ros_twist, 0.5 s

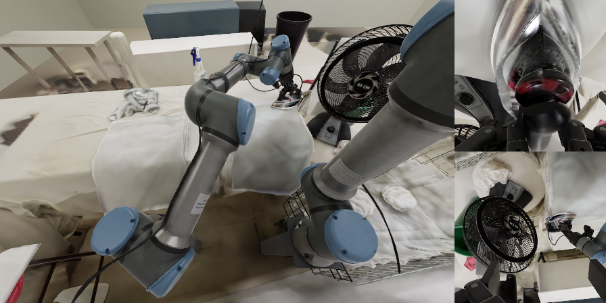R 261 -538 721, 47 3 -88, -3 100 2, 87. L 752 -336 129, 19 -45 -87, 89 46 -5, 31. Camera -49 3 660, 57 3 -82, 3 -100 -1

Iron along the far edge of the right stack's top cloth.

right_twist: {linear: {x: 0.000, y: 0.000, z: 0.000}, angular: {x: 0.00, y: 0.00, z: 0.00}}
right_gripper: {position: 0.088}
left_twist: {linear: {x: -0.003, y: 0.053, z: 0.003}, angular: {x: -0.02, y: 0.08, z: -0.13}}
left_gripper: {position: 0.000}
